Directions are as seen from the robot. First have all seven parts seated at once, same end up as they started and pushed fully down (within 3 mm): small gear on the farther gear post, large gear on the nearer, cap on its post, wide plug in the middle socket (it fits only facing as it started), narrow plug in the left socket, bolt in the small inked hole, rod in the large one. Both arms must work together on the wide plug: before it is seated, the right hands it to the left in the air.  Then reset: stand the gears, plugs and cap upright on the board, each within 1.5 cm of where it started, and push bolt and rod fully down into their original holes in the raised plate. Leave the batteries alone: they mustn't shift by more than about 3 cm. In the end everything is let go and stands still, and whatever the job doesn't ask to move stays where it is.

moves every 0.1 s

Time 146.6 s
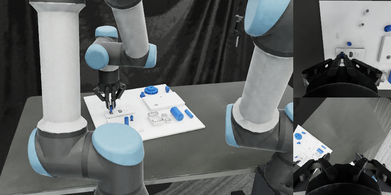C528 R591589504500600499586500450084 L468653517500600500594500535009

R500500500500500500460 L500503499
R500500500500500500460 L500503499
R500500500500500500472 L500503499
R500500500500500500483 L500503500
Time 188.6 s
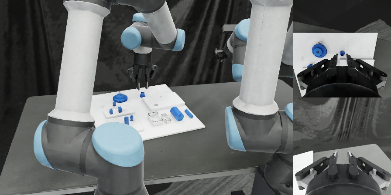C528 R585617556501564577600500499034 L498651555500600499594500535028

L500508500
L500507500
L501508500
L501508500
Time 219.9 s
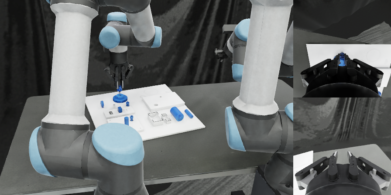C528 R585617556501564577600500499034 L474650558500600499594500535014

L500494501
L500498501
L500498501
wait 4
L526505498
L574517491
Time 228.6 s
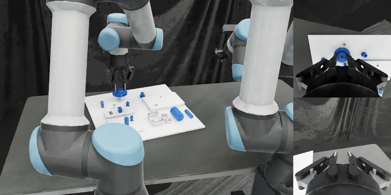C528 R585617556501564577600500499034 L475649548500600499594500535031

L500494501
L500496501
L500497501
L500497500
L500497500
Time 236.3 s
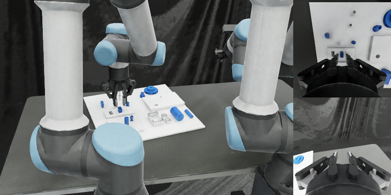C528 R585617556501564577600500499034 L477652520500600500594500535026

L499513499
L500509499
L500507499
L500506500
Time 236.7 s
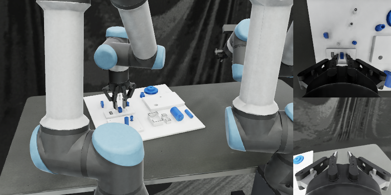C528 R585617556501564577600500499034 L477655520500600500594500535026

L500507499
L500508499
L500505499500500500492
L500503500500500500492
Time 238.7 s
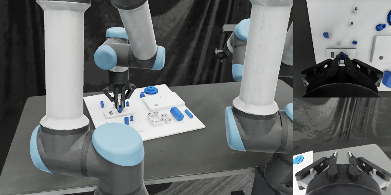C528 R585617556501564577600500499034 L477654520500600500594500535011

L500487501
L500483501
L500484501
L500490501
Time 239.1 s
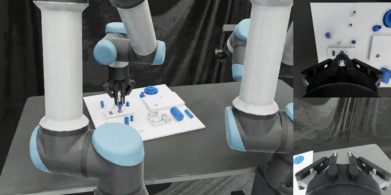C528 R585617556501564577600500499034 L477650520500600500594500535011

L500496501
L500497502
L500497502
L500497502
L500498501
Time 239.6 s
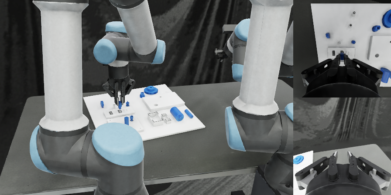C528 R585617556501564577600500499034 L477650520500600500594500535011

hold
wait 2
L506499508
L521499528
L543500555500499500490
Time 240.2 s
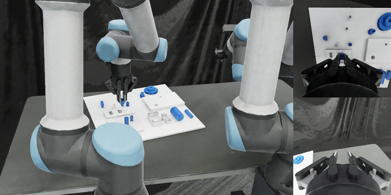C528 R585617556501564577600500499034 L481649526500600501594500535011

L564503575
L581508583499498500490
L589513578
L589516567
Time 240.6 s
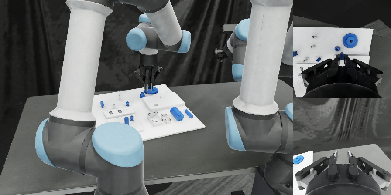C528 R585617556501564577600500499034 L509651555500600500593500537011

L576517550
L551514530500499500490
L524509512
L507504502
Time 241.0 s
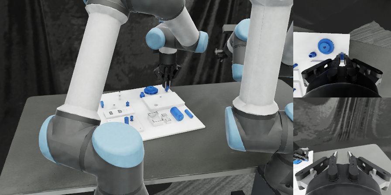C528 R585617556501564577600500499034 L525654566500600501592499538011

L503503499
L503503499
L502504499
L502504499
L501503499
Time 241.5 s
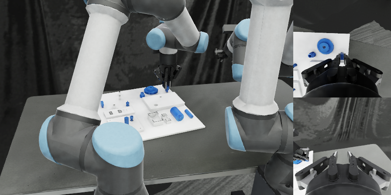C528 R585617556501564577600500499034 L526655566500600500592500538011

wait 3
L500501500
L500502500
L500503500
L501504499
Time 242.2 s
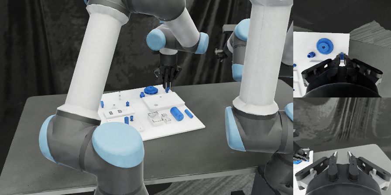C528 R585617556501564577600500499034 L526655566500600500592500538011

L500503499
hold
L500500500499500500515
L500500500499500500515
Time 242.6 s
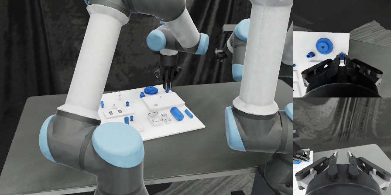C528 R585617556501564577600500499034 L526656566500600500592500538015

L499500500500500500515
L499500500500500500507
L499494500
L500488501
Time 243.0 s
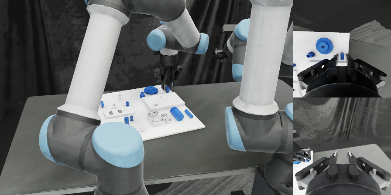C528 R585617556501564577600500499034 L526655566500600499593500538026

L499485501
L500485501
L499489501
L500493501
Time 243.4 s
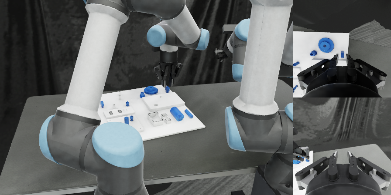C528 R585617556501564577600500499034 L526652566500600499593500538026

L500496501
L500496501
L500496501
L500496501
L500497501
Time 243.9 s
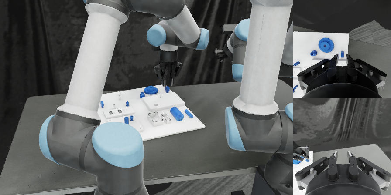C528 R585617556501564577600500499034 L526651566500600499593500538026

hold
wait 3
L497499496
L488496485
L477492467
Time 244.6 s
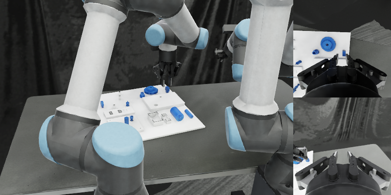C528 R585617556501564577600500499034 L524650563500600500592500538026

L465489450500501500500
L457490435
L452493424
L450497417501501500500
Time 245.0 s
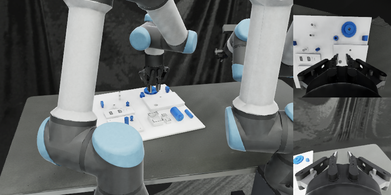C528 R585617556501564577600500499034 L510647543500600499593500537026

L451500415
L454504418500502500500
L461507427
L470508442
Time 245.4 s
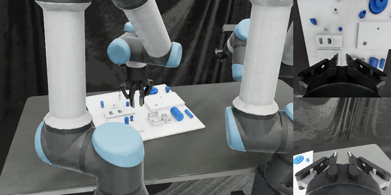C528 R585617556501564577600500499034 L492648510500600500594500535026

L482506463
L492504483
L498502496
L499502499
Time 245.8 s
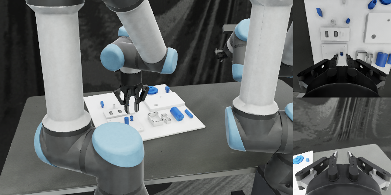C528 R585617556501564577600500499034 L489649503500600500594500535026

L499502499
L499502499
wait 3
L500505500
L500509500
L500508500
L499508499
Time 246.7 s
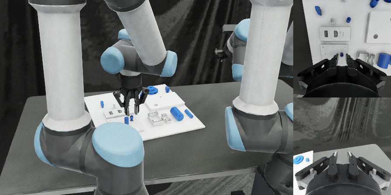C528 R585617556501564577600500499034 L489651504500600500594500535026

L499508499
L499509499
L500507500
L500506500
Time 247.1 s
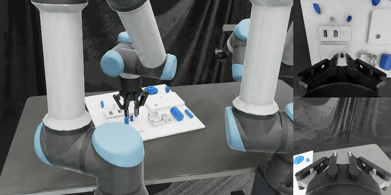C528 R585617556501564577600500499034 L489654503500600500594500535026

L500506500
L500506500
L500504500500500501492
L500502499500500501492
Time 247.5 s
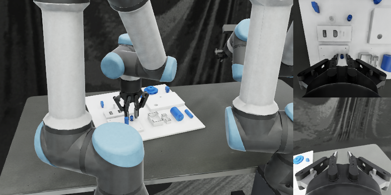C528 R585617556501564577600500499034 L489655504500600500593500536022

L500500499500500500492
hold
hold
hold
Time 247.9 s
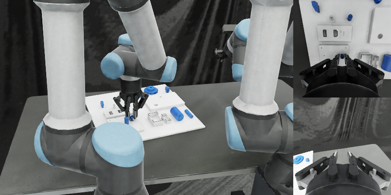C528 R585617556501564577600500499034 L489655503500600500593500536018

hold
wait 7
L500500500500500500482
L500500500500500500482
L500500500500500500482
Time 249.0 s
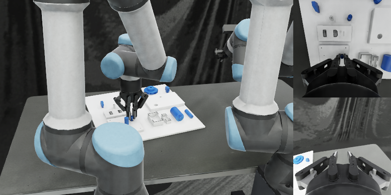C528 R585617556501564577600500499034 L489655503500600500593500536012

L500500500500500500488
L500500500500500500489
L500499500500500500489
L500497500
L500496501
L500495501
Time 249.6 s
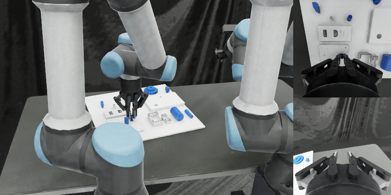C528 R585617556501564577600500499034 L489655503500600500593500535012

L500494501
L500493501
L500492501
L500490501
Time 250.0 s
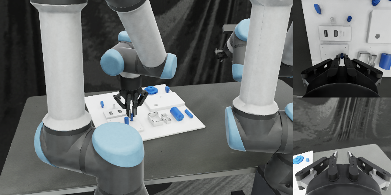C528 R585617556501564577600500499034 L489652503500600500594500535012

L500488501
L500491501
L501496501
L501499501
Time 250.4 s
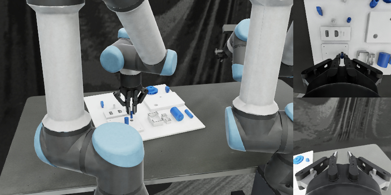C528 R585617556501564577600500499034 L489650503500600500594500535012

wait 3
L503498508
L513496526
L527495549
L540496568
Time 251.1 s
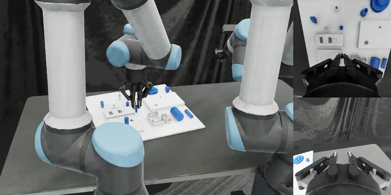C528 R585617556501564577600500499034 L495648515500600500593500535012

L548499578
L551503579
L549507572
L541509558
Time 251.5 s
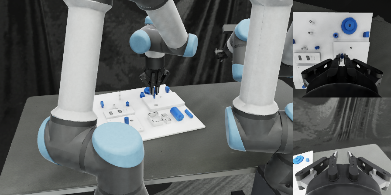C528 R585617556501564577600500499034 L513649542500600500593500535012

L527508537
L512505516
L503503503
hold
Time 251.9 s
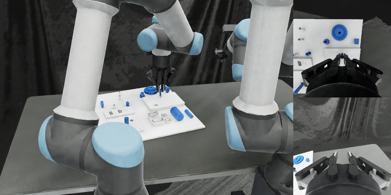C528 R585617556501564577600500499034 L518650549500600500593500535012

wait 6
L500501499
L500502499
L500503500
L500502500
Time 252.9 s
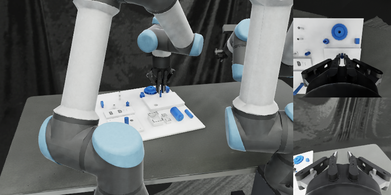C528 R585617556501564577600500499034 L518651548500600500593500535012

L500502500
L500502500
hold
L500502500
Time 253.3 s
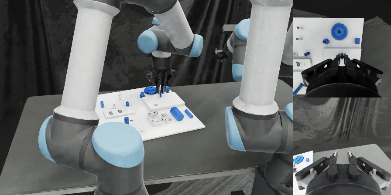C528 R585617556501564577600500499034 L518652548500600500593500535012

L500502500
L500503500
L499503500
L499502500
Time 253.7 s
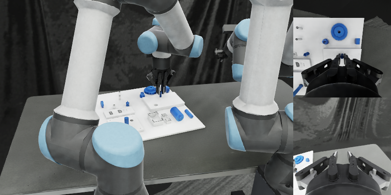C528 R585617556501564577600500499034 L518652549500600500593500535012

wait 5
L500502500
L500503500
L500504500
L500504500
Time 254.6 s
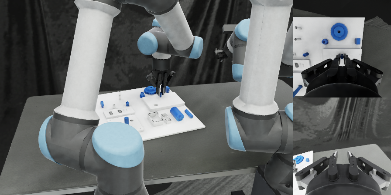C528 R585617556501564577600500499034 L518653549500600500594500535012

L500505500
L500505500
L500503500
hold
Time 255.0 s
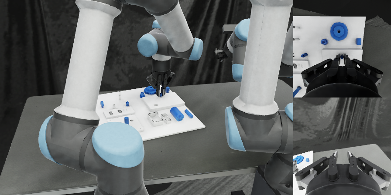C528 R585617556501564577600500499034 L518655549500600500594500535012

L500500500500500500515
L500500500500500500515
L500500500500500500515
L500499500500500500507
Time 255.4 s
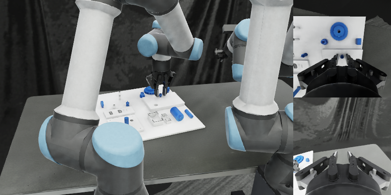C528 R585617556501564577600500499034 L518655549500600500594500535026

L500495500
L500490500
L500487500
L500486501
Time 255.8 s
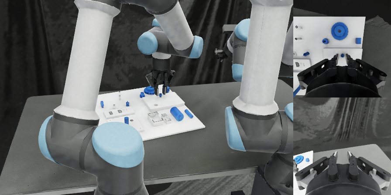C528 R585617556501564577600500499034 L518653548500600499594500535026

L501490502
L501493502
L501495502
L501495502
L501496502
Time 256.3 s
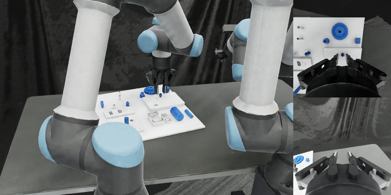C528 R585617556501564577600500499034 L518652548500600499594500535026

L501496502
L501497501
L500498501
hold
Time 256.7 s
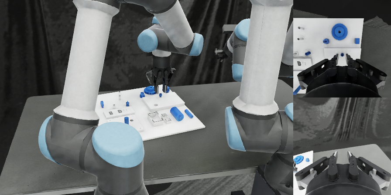C528 R585617556501564577600500499034 L518651548500600500594500535026

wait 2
L496497495
L486491479
L471485456
L457482435
